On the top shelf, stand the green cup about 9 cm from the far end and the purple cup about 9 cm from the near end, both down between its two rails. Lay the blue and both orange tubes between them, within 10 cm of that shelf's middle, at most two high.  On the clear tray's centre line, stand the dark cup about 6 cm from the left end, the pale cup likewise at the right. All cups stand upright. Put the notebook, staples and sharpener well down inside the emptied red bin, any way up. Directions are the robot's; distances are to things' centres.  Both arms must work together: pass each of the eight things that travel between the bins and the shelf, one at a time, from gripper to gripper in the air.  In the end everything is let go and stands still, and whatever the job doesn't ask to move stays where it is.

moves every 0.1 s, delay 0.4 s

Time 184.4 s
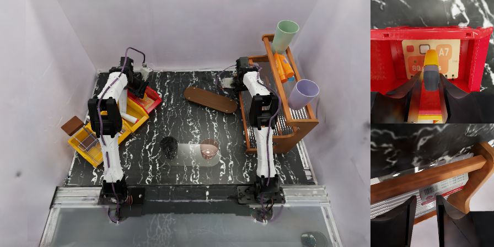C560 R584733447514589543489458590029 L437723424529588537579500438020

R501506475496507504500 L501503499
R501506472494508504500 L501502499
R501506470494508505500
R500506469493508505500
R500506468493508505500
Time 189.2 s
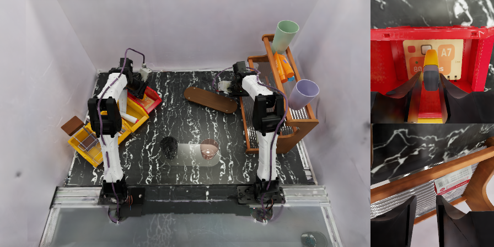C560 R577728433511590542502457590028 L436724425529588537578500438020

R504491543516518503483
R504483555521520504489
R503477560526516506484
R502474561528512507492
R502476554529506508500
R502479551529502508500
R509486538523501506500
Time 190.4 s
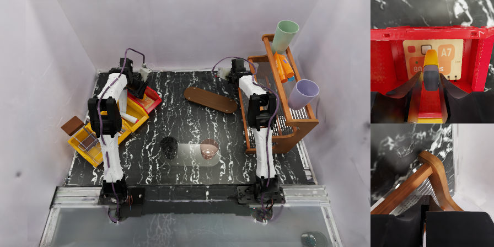C560 R578728457514572568521430569000 L436724425529588537578500438020

R503506506502501502500
R503510505500501502500
R503509504
R503508502
R503506497
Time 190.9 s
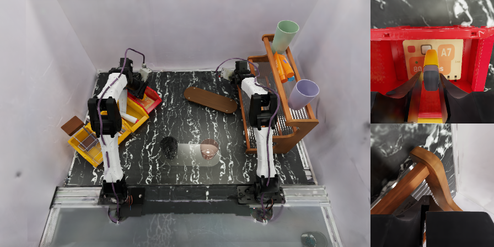C560 R583732461515568571524427564000 L436724425529588537578500438020

R503505494499501502500
R504507488497501502500
R504509481495501503500
R504511472488503504500
R504513466482504505500
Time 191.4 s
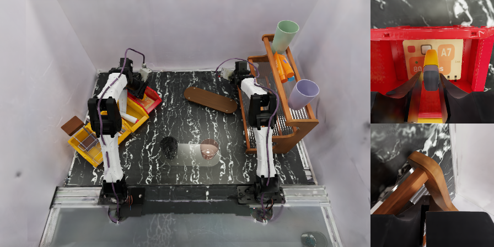C560 R583733462515567572524426563000 L436724425529588537578500438020

R504513465479505506500
R505511463476506506500
R505510461476507506500
R505508462478507506500
R505507464482507505500
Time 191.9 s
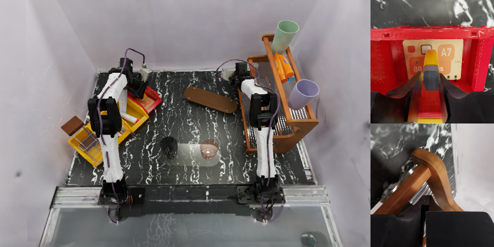C560 R583733460515567572524426563000 L436724425529588537578500438020

R504505466485507504500
R505504465486508504500
R505502462486508503500
R504501458485508503500
R504500456486508502500
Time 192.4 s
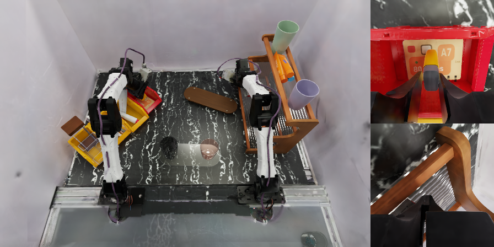C560 R584734452516580558530440574000 L436724425529588537578500438020

R497494465489505502500
R490488474492502502500
R483483483495499502500
R479477488498498502500
R475473492499497502500
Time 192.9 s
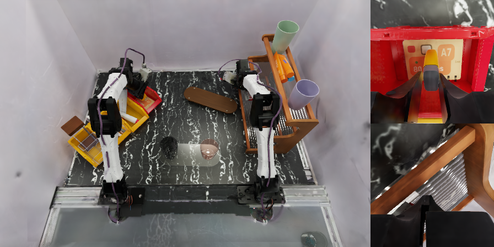C560 R585734445519584550535446577000 L436725425529588537578500438020

R473468495501496503500
R479468497502497503500
R485468500503499503500
R488469501504499503500
R489469502505499503500
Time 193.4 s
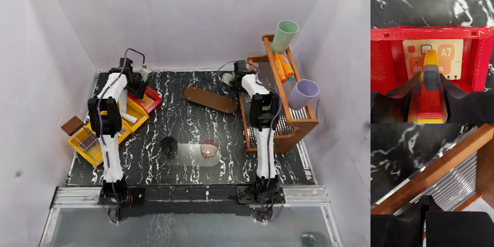C560 R582735441519587546534450580000 L436725425529588537578500438020

R489469503505499503500
R489469503505499503500
R490470503505499503500
R494474505505500502500
R500482505504501501500
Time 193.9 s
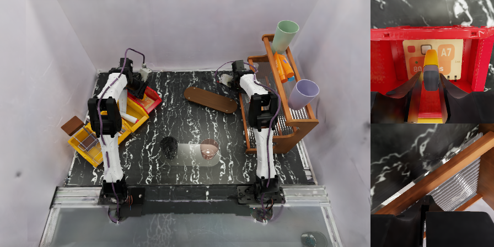C560 R580734440519588544533452581000 L436725425529588537578500438020

R503494503
R504505499
R504509498
R504509498
R503509499
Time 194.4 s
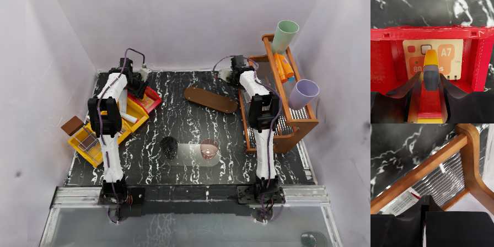C560 R577725441515586549534448579000 L436725425529588537578500438020

R503508499
R501508499
R501508499
R501508499
R501508499
R500508499
R500508499
R500507499
R500507499
R500506499
R500504499
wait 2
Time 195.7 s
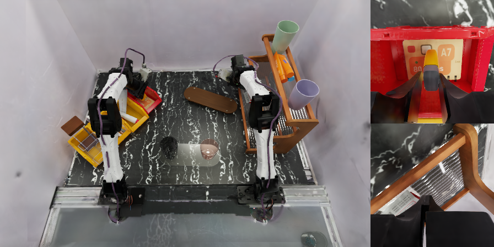C560 R577725441515586549534449579000 L436725425529588537578500438020

hold
R500498502
R500498502
R500498497496494496500
R501498492492488491500
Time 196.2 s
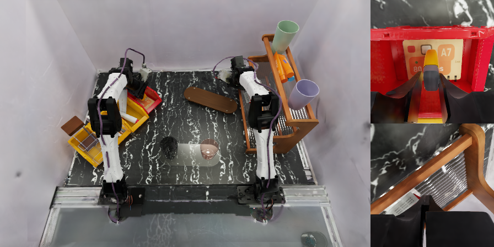C560 R577727441515586548534450580000 L436725425529588537578500438020

R501497489488483488514
R501496487487482487506
R500495487486481487509
R499493488487481487500
R497491488487481488518
R497492488487481489514
R497492487486482491527
R498494487486482491518
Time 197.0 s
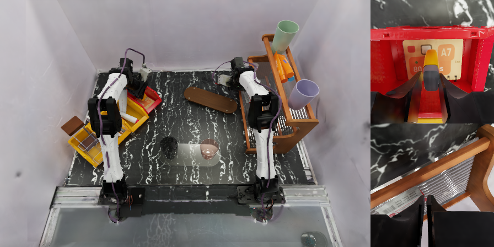C560 R578728437517590540516457589007 L436725425529588537578500438020

R499496485485483492531
R498498484485483493519
R498500484485483495532
R498501484485483497520
R498501486486485499527
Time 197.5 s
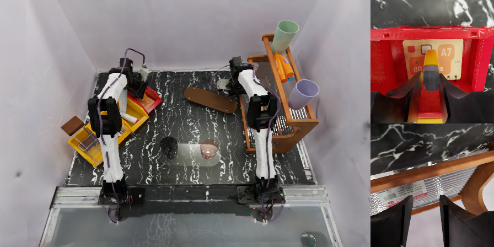C560 R577727434519593532495469595041 L436725425529588537578500438020

R500500489489488500514
R500499492492492500510
R499498492494494500500
R500497494495496500500
R500496495496497500500
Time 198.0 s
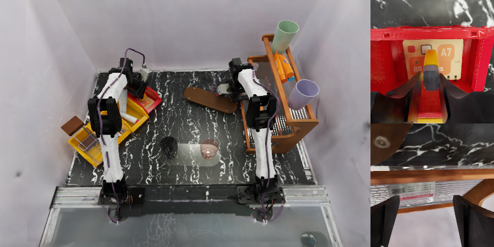C560 R577728431519596521478483596083 L436725425529588537578500438020

R500496495497498501500
R500496495497498501500
R500496496
R500496497
R501497499
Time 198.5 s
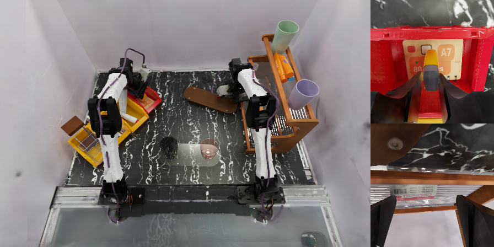C560 R577729430519596519473487595089 L436725425529588537578500438020

hold
hold
hold
hold
hold
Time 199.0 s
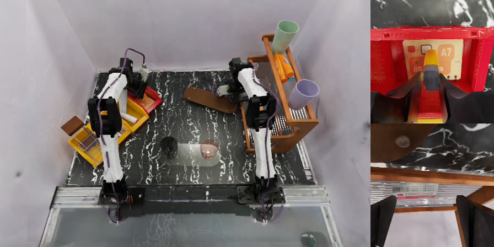C560 R577728429518597517471489595089 L436725425529588537578500438020

hold
R505503499500502500500
R510507498500504500500
R515511495498505500500
R518515493497506499500
R516517492496506499500
R512519492496505499500
R509521492496504499500
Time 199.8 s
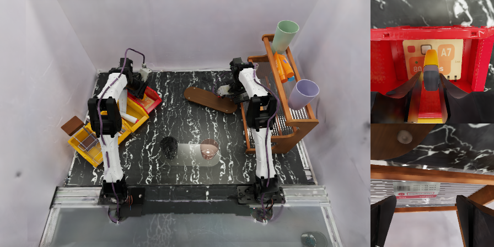C560 R578728429518597516472489596089 L436725425529588537578500438020

R508523492495503499500
R506520493496503499500
R504516495497503499500
R503512496498502499500
R501510496
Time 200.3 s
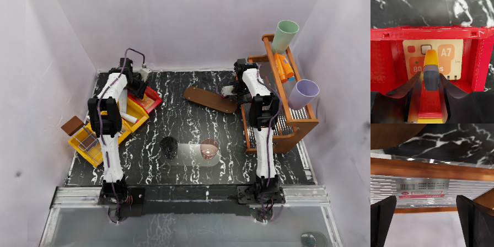C560 R583730428518597514476491597089 L436725425529588537578500438020

R501509496
R501509496
R501508496
R501505498
R500503499
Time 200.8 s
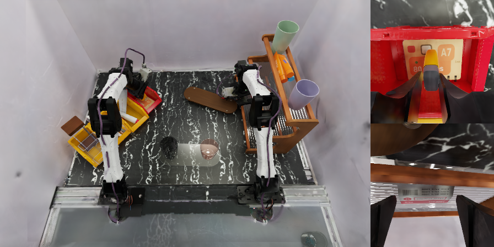C560 R584733427519598511477493597089 L436725425529588537578500438020

hold
hold
L500500500499500500514
L500499500499500500513
L500499500500500500512
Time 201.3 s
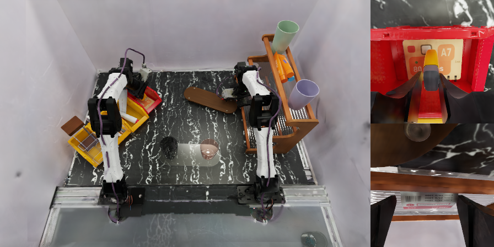C560 R584735426519598510478494597089 L436725425529588537578500438020

hold
L500499503
L500499503
L500499503
L500499503
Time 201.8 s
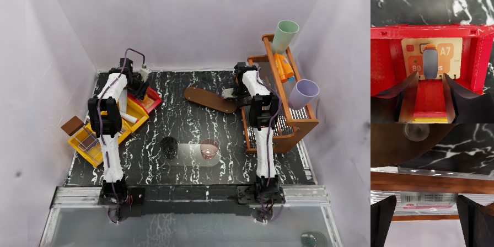C560 R584735426519598510479494598089 L436725424529589536578500438032

L500499502
L500499502
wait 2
R499500501
R499499502
R499499502500500500460 L499494498499500500500
R500498502500500500460 L499489494498500500500
R503491500503506497460 L498479491
R506483497505512493460 L497474487496500500500
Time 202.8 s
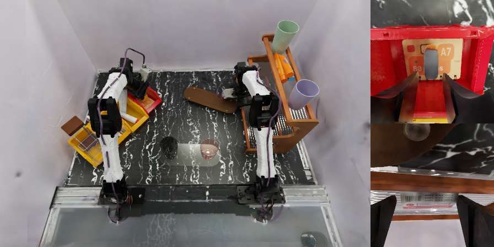C560 R585735426519598510479494598089 L436724424529589536578500438032

R500480494506514491460 L498467485496499499500
R493476492506514490460 L498462485497498498500
R486471492507512491490 L502466484496497495500
R483464493508510492490 L506468483496495493500
R480457497509507495490 L510471484496493490500
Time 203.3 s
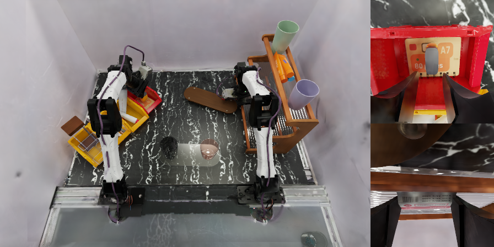C560 R586735425522597510484494598070 L436720425529588536578500438032

R478449500511505498490 L513473484496492489500
R466443502514507503490 L516472483496492487500
R453439504518508508490 L519467484497491486500
R449440501520521517490 L521463484498492486500
R446445497522533527490 L522461485498492486500
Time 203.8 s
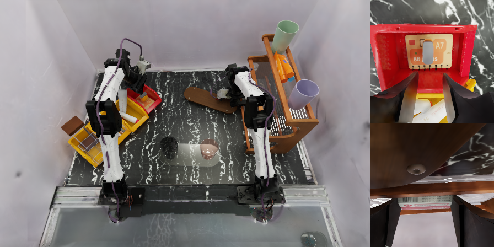C560 R579733422531595509494493600070 L437712423531588535580496440032

R451446496521540532490 L521461485498493487500
R460452494518543533490 L521463485498493487500
R467453494515540530490 L524464483497493486505
R469452496514536527490 L526463481496493485505
R468450498513534527490 L525463481496493486505
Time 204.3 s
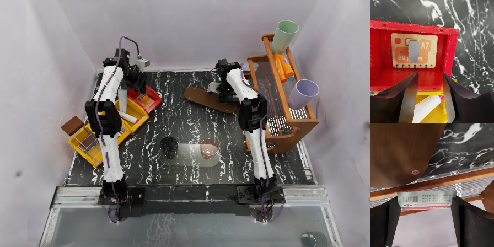C560 R564725422521596517513480597070 L442708420538586534584483449032

R467448499512534527490 L523465482496494487500
R465446500511535529490 L523466482496494487500
R464445500510535529490 L524465482496494486500
R466446499508533528490 L525463482496494486500
R468446500507531526490 L525462481495494486500
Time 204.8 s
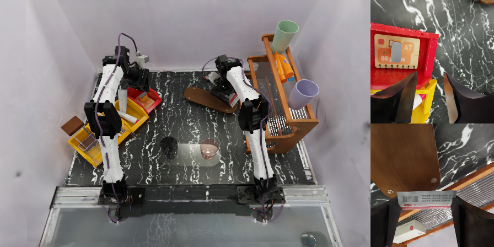C560 R555722418506598518556482581070 L447703418545582534585472456036

R465445500505532528490 L524464481495494486500
R462444500503535530490 L523466481495495487500
R463444499501535530490 L524465481495495486500
R465443500501533528490 L526464480494495486500
R466443500500531527490 L526465480494495486505
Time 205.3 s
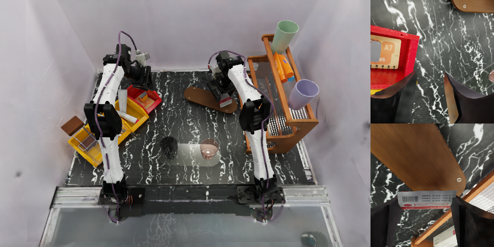C560 R544718415488597519587501549070 L455697416553578533584458465037

R467445500498530527490 L526467480494496487505
R466446499495531528490 L525468481494496487500
R465447498492531529490 L525468481494496487500
R467449497491529527490 L526469481493496487500
R469450497491527525490 L527470481493497488500
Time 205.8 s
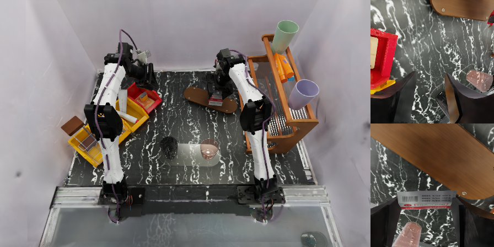C560 R533712412473595519596525510070 L462691413560574531580446473039

R468448496488528526490 L526471482494497489500
R466445495485529527490 L524472484495497489500
R465444495484528527490 L526471484495497489500
R466445494484525526490 L529470484495497489500
R467446493482524525490 L531473484495498490500
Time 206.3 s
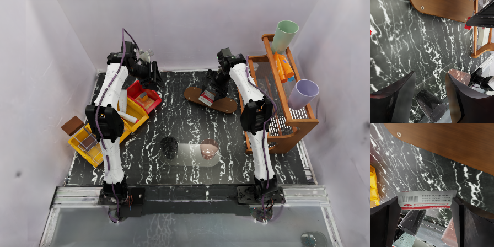C560 R524708410459590515585544470070 L470686409566570528575436482041

R467445493481523525490 L532476483495498491500
R463441491476525526490 L528477485496499492500
R458439489471526528490 L524478486497499493500
R459439487471523527490 L519480487498499494500
R461440487473520525490 L515481488499500495500
